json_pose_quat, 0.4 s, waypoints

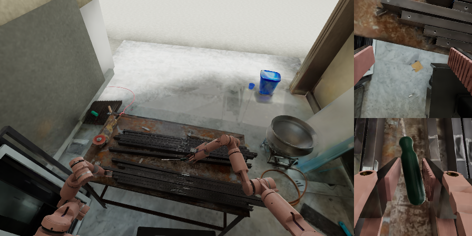R 546 -43 95, 8 55 -83, 99 -14 0, 26. L 382 444 147, 25 1 -97, 2 -100 -1, 81. Camera -56 25 1187, 66 1 -75, 4 -100 3
{"right": {"position": [0.546, -0.043, 0.095], "rotation": [0.192, -0.724, -0.625, -0.220], "gripper": 0.026}, "left": {"position": [0.382, 0.444, 0.147], "rotation": [0.004, -0.992, -0.012, -0.128], "gripper": 0.081}}

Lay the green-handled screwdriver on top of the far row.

{"right": {"position": [0.594, -0.060, 0.080], "rotation": [0.153, -0.811, -0.516, -0.231], "gripper": 0.013}, "left": {"rotation": [0.004, -0.992, -0.012, -0.127]}}
